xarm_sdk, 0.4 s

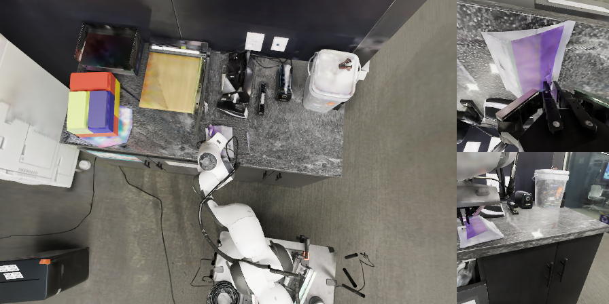R 746 448 58, 45 9 -89, -21 98 0, 8. Camera 420 322 1436, 20 2 -98, 18 -98 1
arm.set_servo_cartesian([746.4, 448.0, 58.3, -179.8, 27.1, -167.7])
arm.set_gripper_position(86)

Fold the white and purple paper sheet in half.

arm.set_servo_cartesian([756.0, 467.4, 42.6, -180.2, 29.3, -168.0])
arm.set_gripper_position(2)
